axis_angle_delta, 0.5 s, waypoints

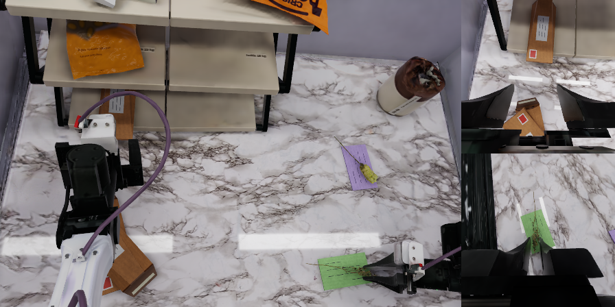R 182 -215 56, 15 85 -51, 98 -20 -5, 18. L 413 346 90, 82 7 -57, 9 -100 1, 94. Camera 144 210 858, 35 -15 -92, -3 -99 15

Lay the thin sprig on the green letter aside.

right position: 13.8 -5.7 1.3; rotation: -0.01 -0.46 -0.89 5.9; gripper: 1.7
left position: -6.3 0.8 0.9; rotation: -0.14 0.76 0.64 23.6; gripper: 9.8
